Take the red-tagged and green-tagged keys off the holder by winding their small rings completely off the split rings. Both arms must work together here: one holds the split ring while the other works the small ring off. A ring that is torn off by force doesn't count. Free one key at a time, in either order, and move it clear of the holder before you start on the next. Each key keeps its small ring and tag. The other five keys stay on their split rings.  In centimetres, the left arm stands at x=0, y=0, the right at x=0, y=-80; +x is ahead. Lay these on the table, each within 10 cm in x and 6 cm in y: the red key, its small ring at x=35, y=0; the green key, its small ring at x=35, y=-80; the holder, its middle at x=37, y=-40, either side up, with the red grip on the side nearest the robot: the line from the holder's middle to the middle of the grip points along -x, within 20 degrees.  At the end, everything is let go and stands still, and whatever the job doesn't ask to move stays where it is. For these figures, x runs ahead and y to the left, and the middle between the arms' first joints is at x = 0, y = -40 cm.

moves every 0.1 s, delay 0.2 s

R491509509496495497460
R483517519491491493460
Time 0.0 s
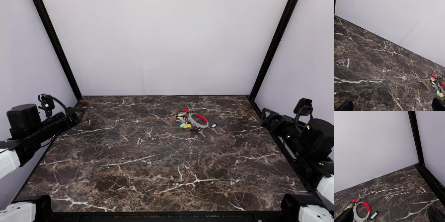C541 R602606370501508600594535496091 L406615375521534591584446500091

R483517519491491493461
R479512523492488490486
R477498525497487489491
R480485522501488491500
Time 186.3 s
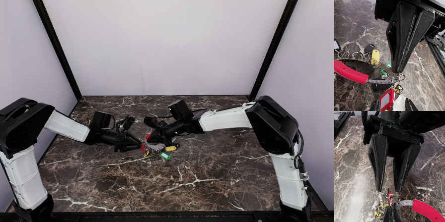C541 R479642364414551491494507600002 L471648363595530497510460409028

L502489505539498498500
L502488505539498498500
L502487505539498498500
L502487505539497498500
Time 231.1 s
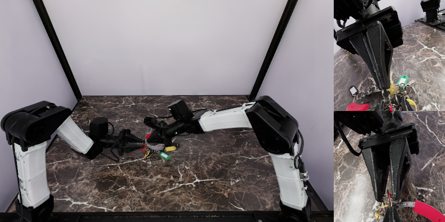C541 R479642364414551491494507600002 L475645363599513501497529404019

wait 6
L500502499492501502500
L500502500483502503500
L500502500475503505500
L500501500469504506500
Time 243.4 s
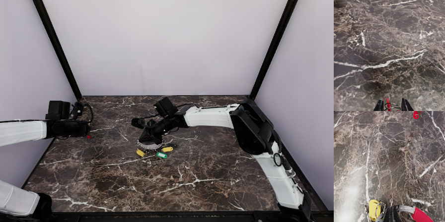C541 R469647368422562489489503599002 L404647385508575566599489500019

R499529502498500489500 L486524496499499510500
R501528500497500490500 L487522499499498508500
R501526500498501490500 L488522498498497507500
R499524502498501491499 L488527495496496506500
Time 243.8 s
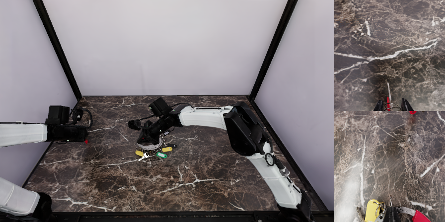C541 R467651369426567489488503599002 L401652382506577564600494498019

R499523502498501492500 L489530491494495506500
R500523501498500492500 L489533487492495506500
R501523500498500493500 L489535484490495506500
R500522500498500493500 L490537481488495505500
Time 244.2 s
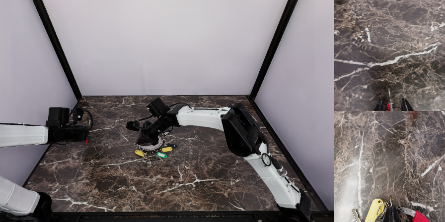C541 R466653369429569489488504599002 L401652384506573568600495497019

R500522500498500493500 L490540479487495505500
R500522500498500493500 L490542477485496505500
R501521500498501493500 L490542476485496505500
R502520499498501494500 L489525488491496506500
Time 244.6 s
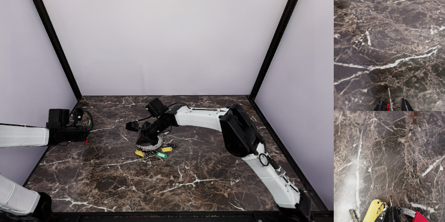C541 R465654370430570489488504599002 L401655384506573568600496497019

R502519499498501494500 L489520491493495506500
R502518499498501495500 L489520490493495506500
R502518499498501495500 L489520490493495505500
R502517499498501495500 L489520491493495505500
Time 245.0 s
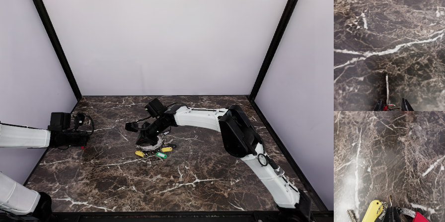C541 R465654370431571489488504599002 L401658381506576565600496496020

R502513499498500496500 L490520490492495505500
R502506500 L491519489492496504500
L492518488492496504500
L493518488492496504500
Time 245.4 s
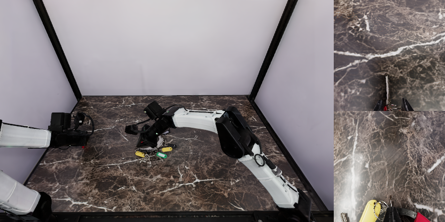C541 R465659369434574488488506599002 L400658382504575566600497497020

L493518487492496504500
L494517487492497503500
L497516487492498501500
L499502498
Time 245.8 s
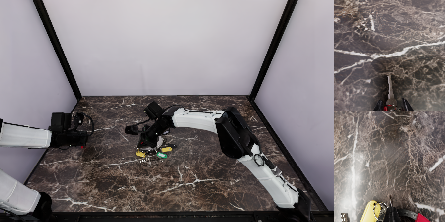C541 R466659369434574487488506599002 L399661381500577564600500500019

L500501498
hold
hold
R499499500500500500514 L499500500499499500514
R499499500500500500509 L499500500499499500512
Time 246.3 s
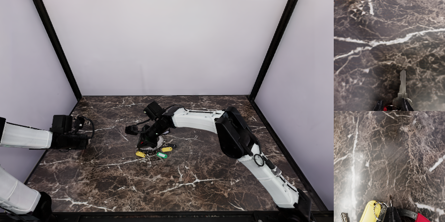C541 R466659369434574487488506599002 L398663379500579562600500500019

R500499500500500500507 L499500501500499500508
L501499501
L501499502
L502499502
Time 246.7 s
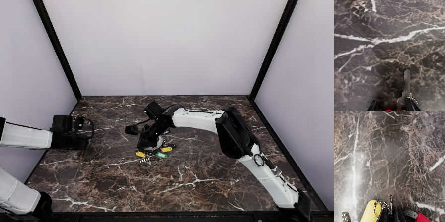C541 R466659369435574487488507599010 L398663379498580561600501501032

L501499502
L501499502
L500499502
L501499501
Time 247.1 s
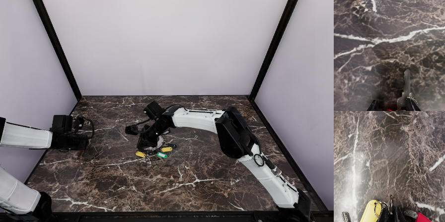C541 R466659369435574487488507599010 L398663379498580560600501502032

hold
R504479501 L501478496
R508459502 L501455492
R519442502 L510436489500505500500
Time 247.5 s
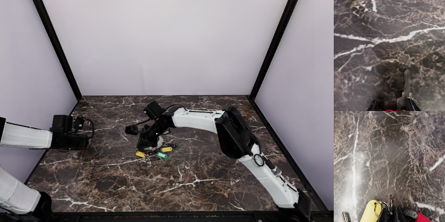C541 R466659369435574487488507599010 L398663378498580560600501502032

R528427503501501502500 L519420493504509500500
R538427502502503503500 L529430498504514500500
R544433502502505504500 L537450495502518500500
R544452498500505503500 L537469494499519500500
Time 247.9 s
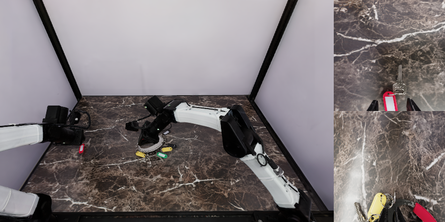C541 R469649369435575487488507599010 L400648375500582558600501499032

R544470494499506502500 L536476496500520501500
R543479493499507503500 L537473502504521500500
R543482492499508504500 L537473507506521500500
R542477495502509506500 L538477508506521499500
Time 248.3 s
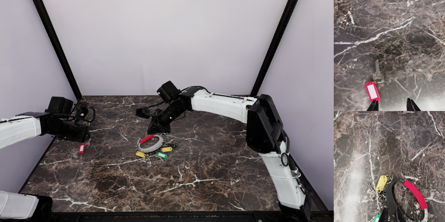C541 R482635369433574492493505600010 L410642371508586551599500483032

R541474497503511508500 L539480510506522499500
R540478497503512508500 L538481510506521499500
R541484496503513508500 L539482511507522498500
R541488497503513508500 L539482511507522498500
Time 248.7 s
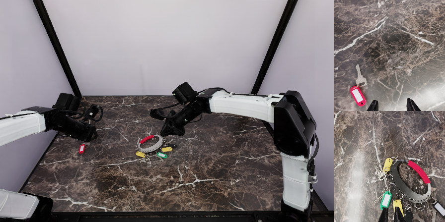C541 R496632365432573496499505600010 L419640370517588545594500466032

R541492497503513507500 L538482512508521497500
R541493497503514507500 L539483511508522497500
R542495497503514507500 L540483511508522497500
R541497496503513506500 L540484511508522497500
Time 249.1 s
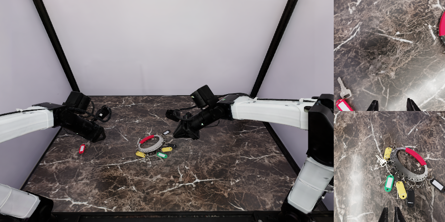C541 R509630361429570504509504600010 L428641370524589539587498450032

R542499496503513506500 L540485511508522496500
R542501495503513506500 L540485511508523496500
R541503494502513506500 L538485510508522496500
R541504493502512506500 L539485510508523496500
